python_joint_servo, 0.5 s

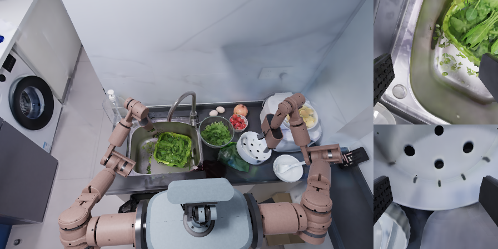R joints -40 54 70 -98 56 134 -62, 411 -420 305, -5 -2 -100, 100 2 -5, 82. L joints -138 -97 123 -77 -20 105 28, 600 220 278, 24 -14 -96, -90 -40 -17, 82. Camera -80 39 1374, 52 -3 -86, -6 -100 0
right.servo_j([-0.702, 0.945, 1.224, -1.718, 0.974, 2.340, -1.080])
right.gripper.move(0.082)
left.servo_j([-2.410, -1.690, 2.152, -1.352, -0.358, 1.824, 0.485])
left.gripper.move(0.082)

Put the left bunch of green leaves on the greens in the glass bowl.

left.servo_j([-2.478, -1.615, 2.443, -1.137, -0.735, 1.557, 0.938])
